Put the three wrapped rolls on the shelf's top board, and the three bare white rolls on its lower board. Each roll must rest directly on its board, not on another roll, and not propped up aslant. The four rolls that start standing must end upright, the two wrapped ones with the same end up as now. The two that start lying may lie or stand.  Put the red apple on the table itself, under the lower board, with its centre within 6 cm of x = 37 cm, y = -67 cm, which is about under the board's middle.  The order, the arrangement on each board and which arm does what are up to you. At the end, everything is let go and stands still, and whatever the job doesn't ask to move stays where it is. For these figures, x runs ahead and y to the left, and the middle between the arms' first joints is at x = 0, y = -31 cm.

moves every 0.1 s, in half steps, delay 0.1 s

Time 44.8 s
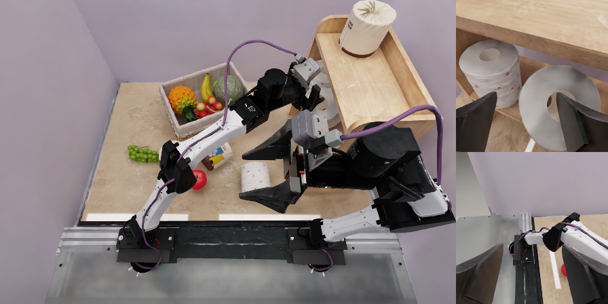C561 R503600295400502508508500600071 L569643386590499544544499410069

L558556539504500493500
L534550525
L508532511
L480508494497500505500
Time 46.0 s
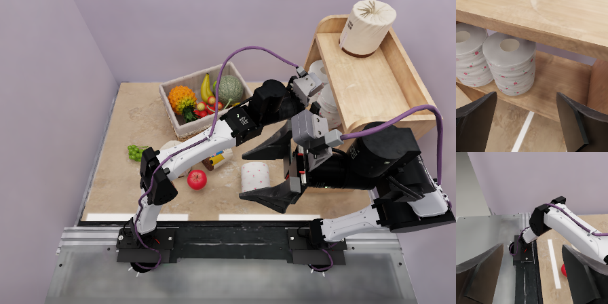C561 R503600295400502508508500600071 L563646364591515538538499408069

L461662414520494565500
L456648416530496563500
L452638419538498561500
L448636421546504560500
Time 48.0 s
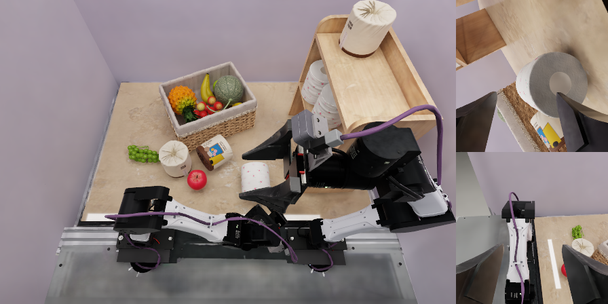C561 R503600295400502508508500600071 L531709318557556561449581472069

L488538514516500522500
L487542511512498520500
L487542511510498519500
L488540510509498518500
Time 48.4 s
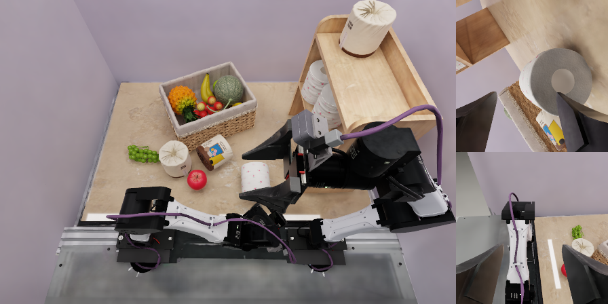C561 R503600295400502508508500600071 L531710319555555563446581477069

L489528508505500512500
L493514505503500506500
L494504503
hold
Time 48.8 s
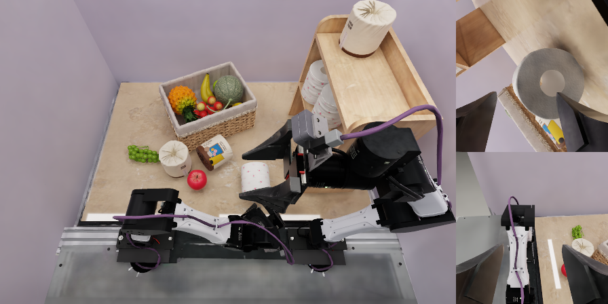C561 R503600295400502508508500600071 L529714320551557564440577480069

hold
hold
L507504517
L512510533
L516518547
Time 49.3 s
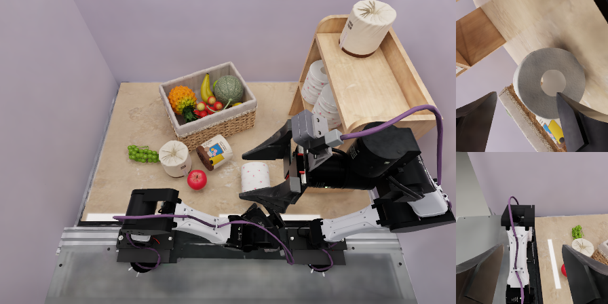C561 R503600295400502508508500600071 L529714320552556565441578480069

L519526555
L519528546
L521526533496506500500
L521520524494506499500
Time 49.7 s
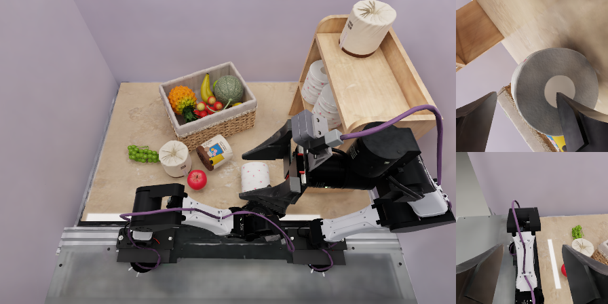C561 R503600295400502508508500600071 L530717329549556567441578479069

L520518522495506497500
L517512515496506498500
L516506508496506498500
L512504502496506498500
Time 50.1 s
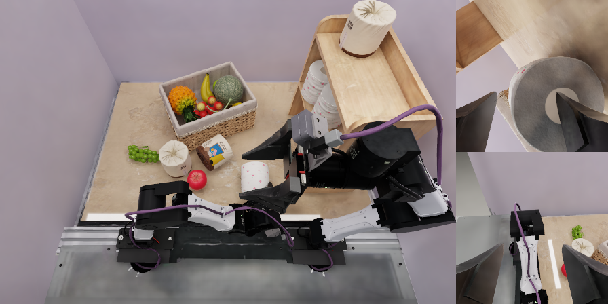C561 R503600295400502508508500600071 L532719332550556566440578479069

L509504500496504498500
L509504500
L508504502
L506504501
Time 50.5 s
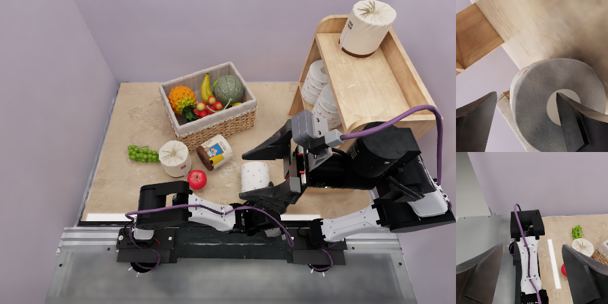C561 R503600295400502508508500600071 L532719332551556566441578480069

L504502500
L504500497
L504500497
hold
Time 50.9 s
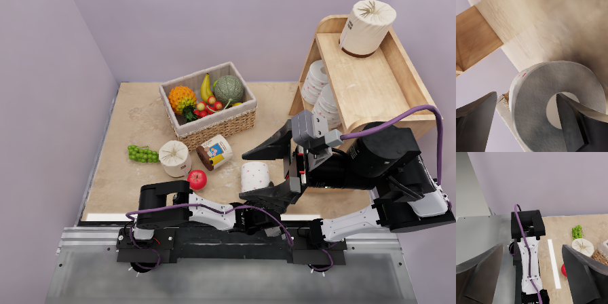C561 R503600295400502508508500600071 L533720333551557564440578479069

hold
L503498499500500500460
L503498499500500500460
L502498501500500500460
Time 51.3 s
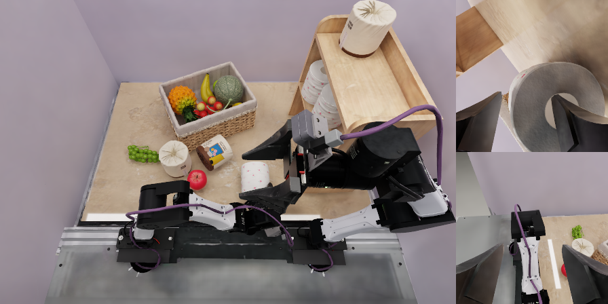C561 R503600295400502508508500600071 L533720332552557564440578480048

L502498501498500499461
L500498500498500499462
L500498500498500499462
L502500501498500499462
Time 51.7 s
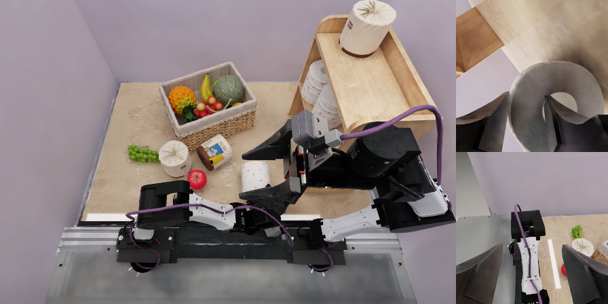C561 R503600295400502508508500600071 L533720332552557564440578480038

L501500503
L500482500
L500466500
L500448500
L500432500
L499410502500498496490
L502392505501496489490
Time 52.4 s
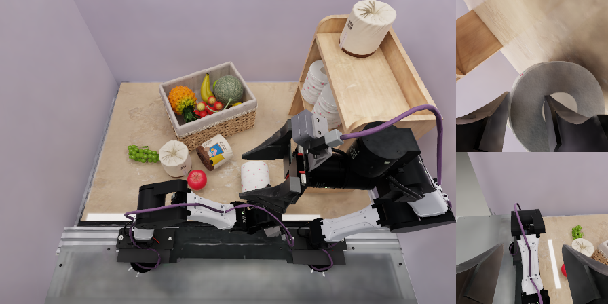C561 R503600295400502508508500600071 L533718332550560563437575479037

L507364526491486473490
L506348544483478459490
L505342559470470449490
L502346562465468441490
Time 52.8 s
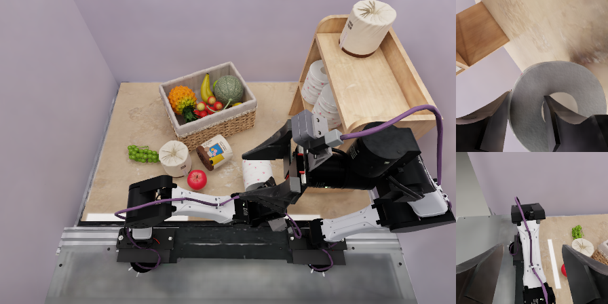C561 R503600295400502508508500600071 L535704335552559562445579471036

L500360552458470438490
L500374543455474438490
L501380537452476437490
L502376535451478434490
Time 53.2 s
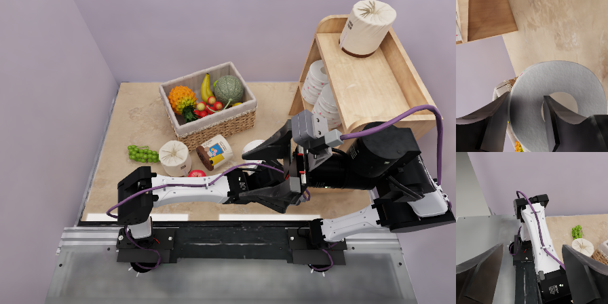C561 R503600295400502508508500600071 L536688345557556560473581449035

L503372533450478431490
L504368531451480429490
L505366530449480429490
L506366528450482427490
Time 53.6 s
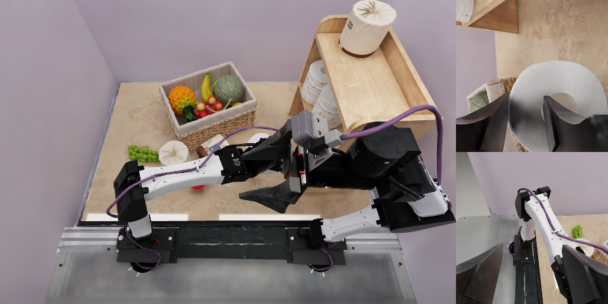C561 R503600295400502508508500600071 L537676353564554554502569428035

L509368525447484428490
L514372525447486428490
L522380523447490429490
L531394523444492430490
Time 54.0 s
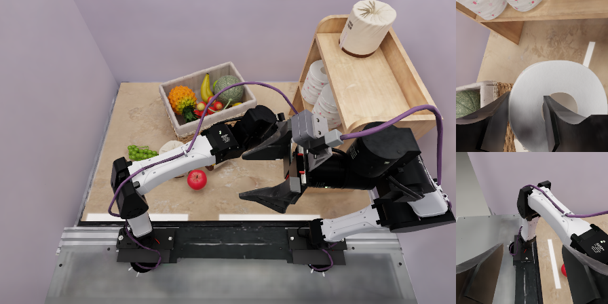C561 R503600295400502508508500600071 L537660360573546550530545416035

L545418521441496436490
L554434521438500436490
L565444518437504440490
L570444516436506437490
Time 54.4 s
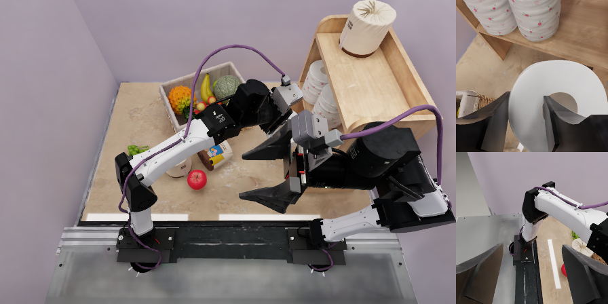C561 R503600295400502508508500600071 L542652367581538544544510411035

L570440512443508441490
L565440505450510445490
L547436495468510457490
L531432489486508466490
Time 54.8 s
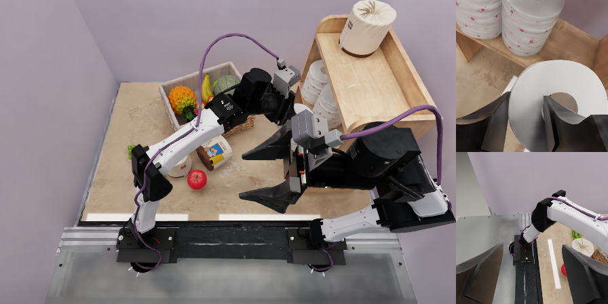C561 R503600295400502508508500600071 L550653371588534534544474414035

L517428489499506472490
L512426490506506476490
L510430494509504478490
L509432496509504478490
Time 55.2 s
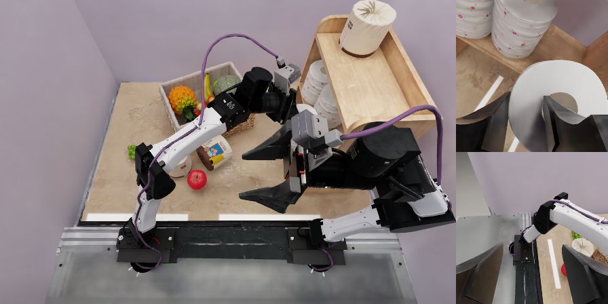C561 R503600295400502508508500600071 L552653370590532530541465416035

L506438497509502482490
L504450497507502486490
L499460497507500490490
L499478497505500496490
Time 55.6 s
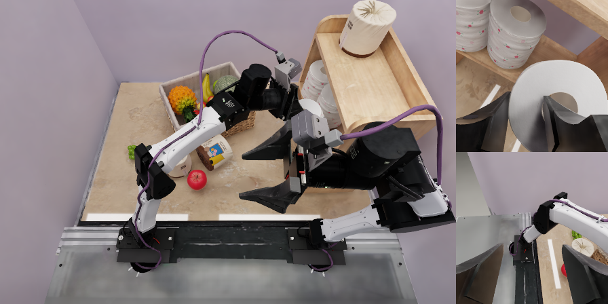C561 R503600295400502508508500600071 L554646370592525530537465414035

L495494497
L495496497
L495498497
L495498497
L495498497
L495498497
L495498497
